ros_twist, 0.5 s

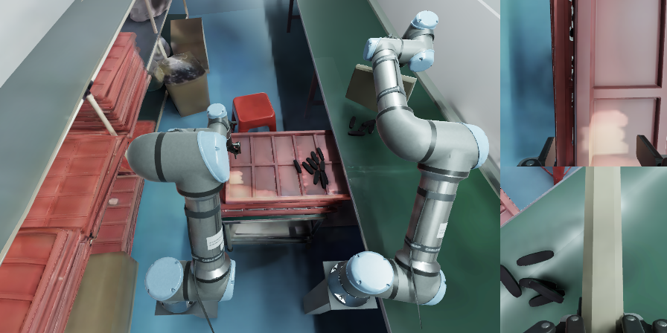R 815 -581 511, 26 -3 -97, 76 -62 22, 25. L 577 147 258, -1 -6 -100, 1 -100 6, 75. Camera -158 44 1292, 55 0 -84, -3 -100 -1

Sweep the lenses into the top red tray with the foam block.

right_twist: {linear: {x: -0.140, y: 0.104, z: -0.025}, angular: {x: 0.01, y: 0.01, z: 0.04}}
right_gripper: {position: 0.000}
left_twist: {linear: {x: -0.005, y: -0.032, z: 0.263}, angular: {x: -0.65, y: -0.01, z: 0.00}}
left_gripper: {position: 0.087}
